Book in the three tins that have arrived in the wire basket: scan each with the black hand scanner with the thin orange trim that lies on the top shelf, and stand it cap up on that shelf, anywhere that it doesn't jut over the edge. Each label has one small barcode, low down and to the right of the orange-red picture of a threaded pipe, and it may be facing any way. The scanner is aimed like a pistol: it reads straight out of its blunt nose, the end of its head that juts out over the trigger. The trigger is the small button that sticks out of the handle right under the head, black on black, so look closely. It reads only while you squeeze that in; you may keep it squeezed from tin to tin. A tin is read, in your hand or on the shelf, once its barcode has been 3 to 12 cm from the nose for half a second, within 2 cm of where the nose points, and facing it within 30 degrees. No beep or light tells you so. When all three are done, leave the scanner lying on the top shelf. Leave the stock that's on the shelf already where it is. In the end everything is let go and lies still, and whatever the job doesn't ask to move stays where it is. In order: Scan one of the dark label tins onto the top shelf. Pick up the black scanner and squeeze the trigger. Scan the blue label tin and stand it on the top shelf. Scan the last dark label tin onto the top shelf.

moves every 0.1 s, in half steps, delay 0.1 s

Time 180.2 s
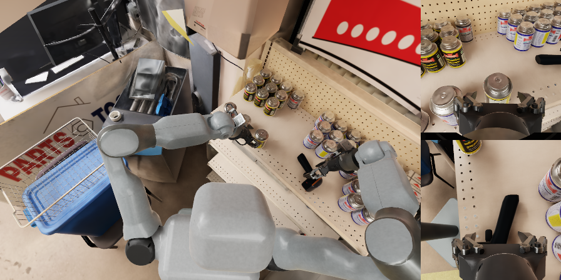C562 R612723328475596515580512558089e592614243 L551711369567568529540500408089e424634318

R525418491502504498500 L450418463511502475500
R517450496 L470456475508502485500
R510482499 L489490487e486490482
L503502492e507488493
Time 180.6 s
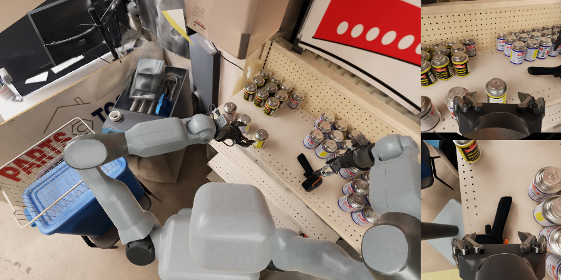C562 R615713327476596516582511557089e589613240 L545701365574559532539500408089e410633311

hold
hold
hold
hold
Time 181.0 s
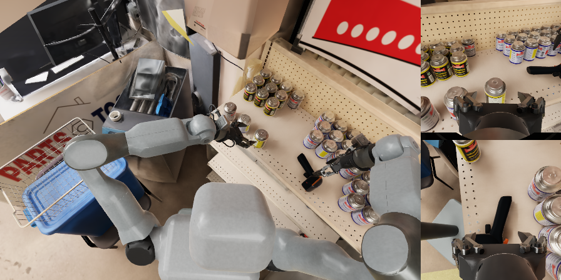C562 R615713327476596516582511557089e589613240 L545701364574559532539500408089e411632310

hold
hold
hold
hold
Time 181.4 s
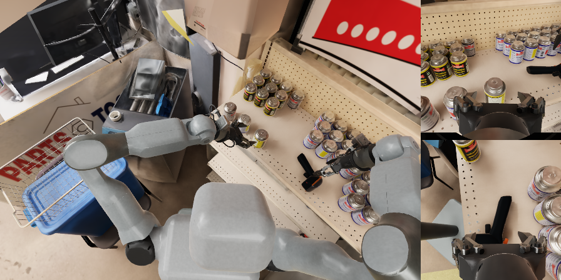C562 R615713327476596516582511557089e589613240 L545701364574559532539500408089e411632310

hold
hold
hold
hold
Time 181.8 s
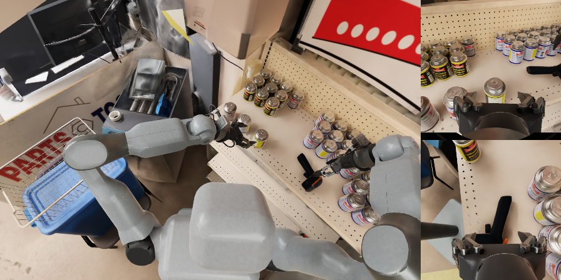C562 R615713327476596516582511557089e589613240 L545701364574559532539500408089e411632310

hold
hold
hold
hold
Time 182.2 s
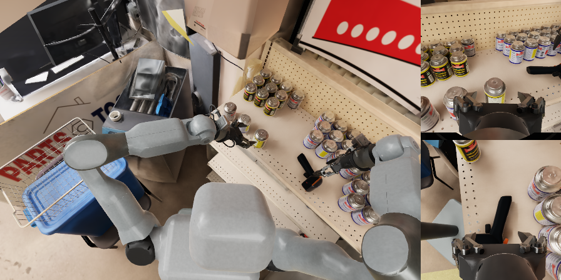C562 R615713327476596516582511557089e589613240 L545701364574559532539500408089e411632310

done
